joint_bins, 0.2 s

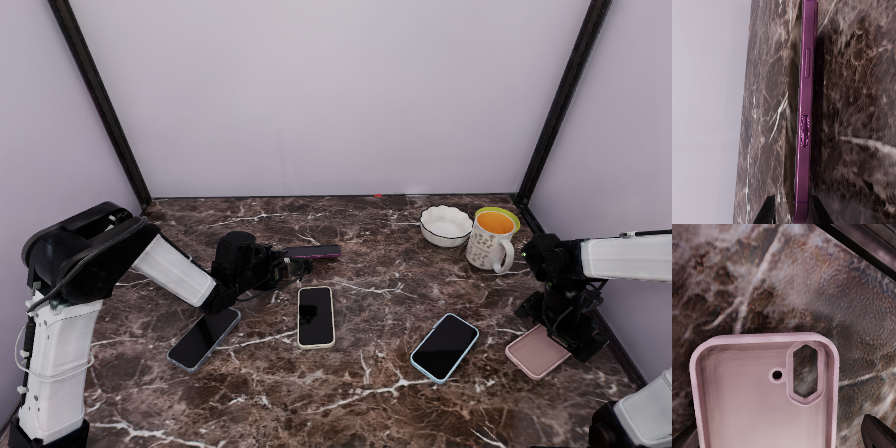R joints 7 87 42 -45 17 63, 226 -433 21, 2 -28 -96, -86 -50 13, 93. L joints -33 122 53 45 -4 70, 448 125 41, 80 -44 -41, -49 -9 -86, 19. Camera -174 -5 666, 77 0 -64, -1 -100 -1

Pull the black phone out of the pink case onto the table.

133 119 144 99 127 134 254 128 125 135 110 127 134 62
